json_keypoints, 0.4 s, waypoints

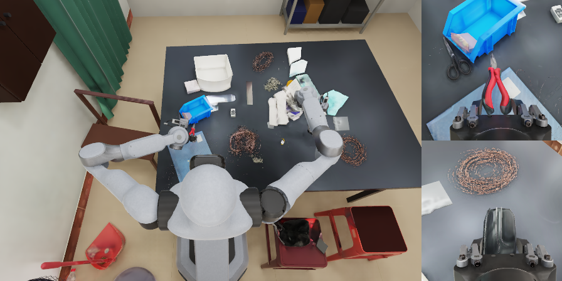R 483 -648 71, -28 -44 -85, -85 53 0, 58. L 473 101 80, 45 -13 -89, -27 -96 0, 51. Camera -142 -8 1231, 46 -1 -89, -4 -100 -1
{"right": {"points": [516.3, -594.6, 172.8, 515.8, -668.3, 70.5, 449.8, -626.9, 70.6]}, "left": {"points": [419.3, 116.4, 186.4, 463.2, 67.4, 80.0, 482.5, 135.4, 80.1]}}

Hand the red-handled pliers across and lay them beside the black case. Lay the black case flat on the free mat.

{"right": {"points": [476.3, -571.0, 171.3, 470.5, -636.1, 69.0, 436.3, -622.9, 69.1]}, "left": {"points": [416.6, 100.2, 194.6, 461.1, 61.2, 89.1, 474.3, 88.5, 88.9]}}
